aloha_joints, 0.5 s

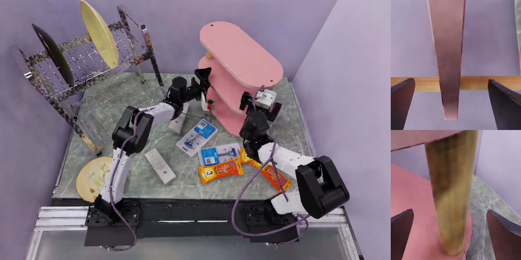R joints 25 79 35 51 51 -7, 389 -271 248, 89 -44 9, -44 -90 2, 87. L joints -30 137 96 38 29 91, 563 -72 185, 52 -86 -3, -2 2 -100, 87. Camera -172 13 941, 52 -2 -85, -1 -100 2
[-0.518, 2.388, 1.684, 0.660, 0.513, 1.583, 1.00, 0.434, 1.373, 0.611, 0.896, 0.895, -0.127, 1.00]

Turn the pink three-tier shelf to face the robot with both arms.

[-0.518, 2.388, 1.684, 0.660, 0.513, 1.583, 0.96, 0.434, 1.373, 0.611, 0.906, 0.895, -0.127, 0.96]
